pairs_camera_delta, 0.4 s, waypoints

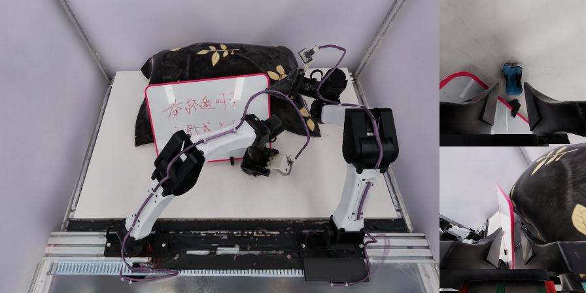R 167 -196 836, -95 -30 11, 22 -35 91, 37. L 121 73 902, 26 58 77, -44 78 -44, 46. Camera 855, -3 -49 -87

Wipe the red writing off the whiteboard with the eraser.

R: position x=-4 y=-1 z=+2 rotation rx=+0.4 ry=+0.4 rz=+0.3 grip=-1 | L: position x=-2 y=+2 z=+5 rotation rx=+0.2 ry=-0.8 rz=-0.5 grip=-1
